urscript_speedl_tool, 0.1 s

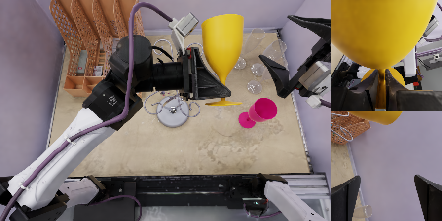R 242 340 270, -83 0 55, 27 -87 41, 89. L 117 357 161, 99 4 10, 8 -91 -41, 9. Camera 801, -1 95 31, 100 1 0

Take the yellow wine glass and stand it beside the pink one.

speedl(in_tool([-0.038, 0.027, -0.078, -0.22, -0.28, 0.34]), a=5) # right
rq_move(0) # right
speedl(in_tool([-0.057, -0.024, 0.119, 0.22, 0.18, 0.39]), a=5) # left
rq_move(254) # left
